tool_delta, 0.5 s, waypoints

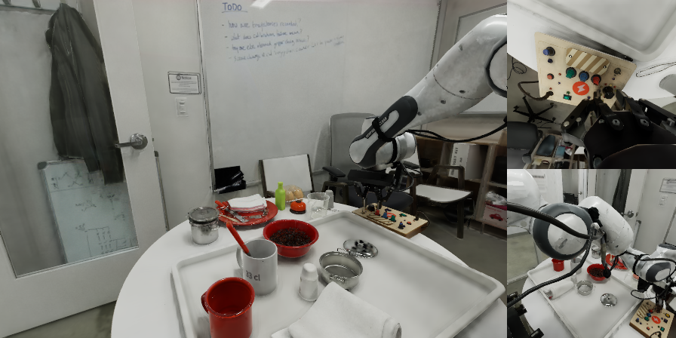R 442 367 802, 13 98 13, -75 0 67, 38. Camera 415, -1 25 97, 100 3 0

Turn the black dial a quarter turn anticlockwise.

R499502499499500500497
